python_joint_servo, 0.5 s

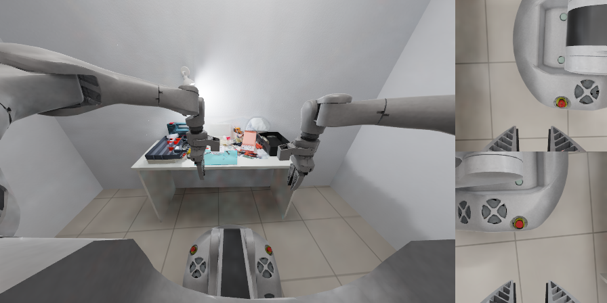R joints 18 -68 -106 -124 11 -57 78, 189 -270 155, 0 0 -100, 100 -4 0, 26. L joints -24 38 113 -101 -35 58 -64, 259 151 155, 0 0 -100, -100 -4 0, 26. Base. Camera -238 24 585, 86 0 -50, 0 -100 0
right.servo_j([0.315, -1.194, -1.853, -2.170, 0.190, -0.991, 1.367])
right.gripper.move(0.026)
left.servo_j([-0.411, 0.658, 1.968, -1.757, -0.610, 1.012, -1.112])
left.gripper.move(0.026)
base.move(0.000, 0.000, 0.000)

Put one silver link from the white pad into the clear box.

left.gripper.move(0.027)
base.move(0.023, 0.001, 0.000)
